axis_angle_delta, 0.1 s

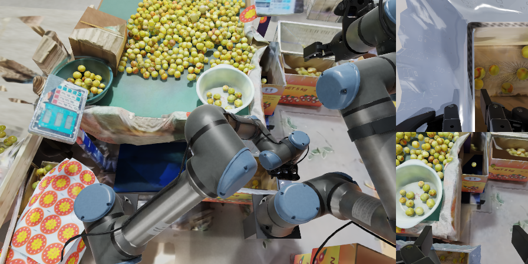R 374 -368 835, 52 1 -86, 0 -100 0, 88. L 207 -383 258, -12 1 -99, 7 100 0, 26. Camera -172 15 1333, 50 -2 -87, 0 -100 2

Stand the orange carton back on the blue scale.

left position: 0.0 0.0 -0.4; gripper: 0.0
